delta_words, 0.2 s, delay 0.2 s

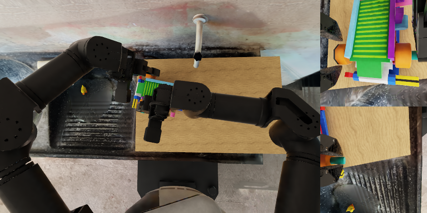R -140 798 79, -41 91 -3, -90 -39 19, 17. L -109 793 238, 28 95 11, -94 25 22, 52. Camera 890, -9 99 12, 100 9 0

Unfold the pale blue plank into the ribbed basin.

R up 1 away 1 tipaway 0 open 14 L up 23 away 1 tipaway 0 open 5
